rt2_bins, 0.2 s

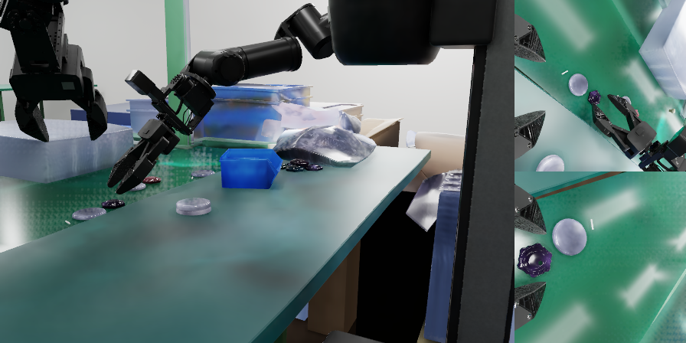R 497 177 14, 36 61 -71, 86 -50 0, 58. L 388 372 152, 45 -54 -71, -77 -64 0, 60. Camera -196 867 257, 45 -86 -22, -88 -47 0

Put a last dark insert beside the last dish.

0 127 129 129 130 129 128 90 128 128 128 128 128 128 89
